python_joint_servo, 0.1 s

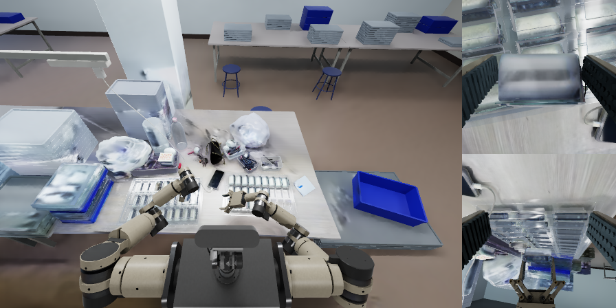R joints 143 -106 35 74 43 -69 -15, 420 38 124, 21 69 -69, -98 19 -11, 75. L joints -136 -101 144 -82 -21 122 -140, 468 274 124, 12 18 -98, 99 -15 9, 68. Camera -104 0 1184, 65 -1 -76, 0 -100 2
right.servo_j([2.501, -1.851, 0.615, 1.298, 0.746, -1.207, -0.265])
right.gripper.move(0.075)
left.servo_j([-2.376, -1.759, 2.506, -1.439, -0.372, 2.130, -2.442])
left.gripper.move(0.068)

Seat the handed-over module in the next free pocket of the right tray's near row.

right.servo_j([2.536, -1.983, 0.554, 1.183, 0.672, -1.155, -0.176])
right.gripper.move(0.076)
left.servo_j([-2.342, -1.893, 2.606, -1.419, -0.331, 2.142, -2.534])
left.gripper.move(0.057)
